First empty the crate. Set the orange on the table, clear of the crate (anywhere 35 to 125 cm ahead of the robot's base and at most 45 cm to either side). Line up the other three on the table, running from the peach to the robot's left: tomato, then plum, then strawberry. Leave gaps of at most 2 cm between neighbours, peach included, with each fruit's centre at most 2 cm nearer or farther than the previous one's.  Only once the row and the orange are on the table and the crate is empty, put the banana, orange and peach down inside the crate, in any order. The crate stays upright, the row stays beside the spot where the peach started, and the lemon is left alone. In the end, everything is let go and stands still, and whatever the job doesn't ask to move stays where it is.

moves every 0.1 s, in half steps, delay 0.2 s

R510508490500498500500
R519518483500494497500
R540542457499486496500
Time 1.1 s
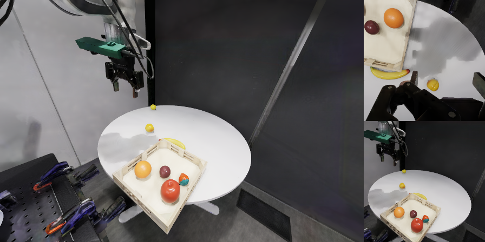C528 R448541367493599508406491534083e384436270

R560564434500478493500
R577594410497466490500
R586616398496458488500
R583636401493454488500
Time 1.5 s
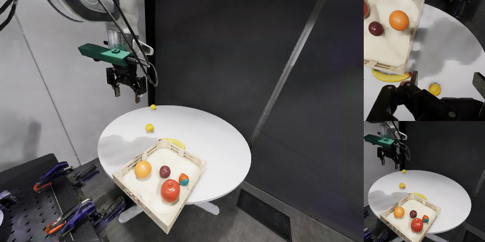C528 R453546361494600507404492528083e386436271

R578648407493454488500
R565658424494460489500
R558664435495466491500
R546650455497474492500
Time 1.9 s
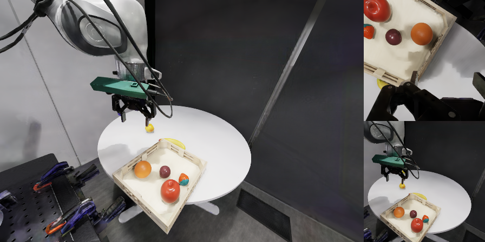C528 R465568345498600503400497506083e393437278

R537634469498482494500
R524604482498488497500
R516580488497492500500
R512546496
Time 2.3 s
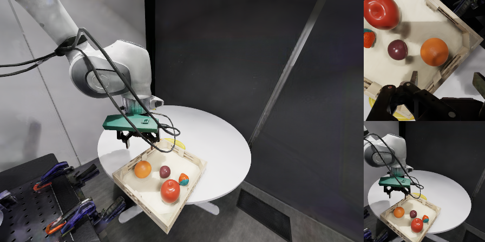C528 R469589338500600501400500496083e403439289

R512520503
R515504509
R513496510
R513496510
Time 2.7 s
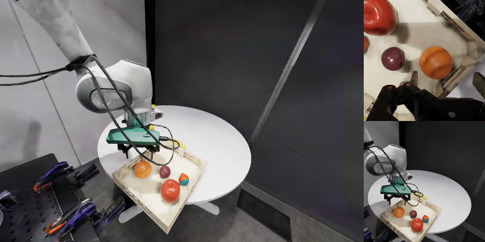C528 R469595336499600498400499494083e407442295

R510496510
R508498507
R505500504
hold
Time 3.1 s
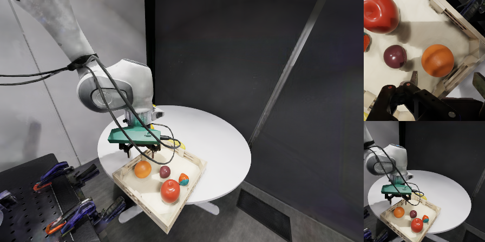C528 R470594337499600499400499494083e407442296

hold
hold
hold
hold
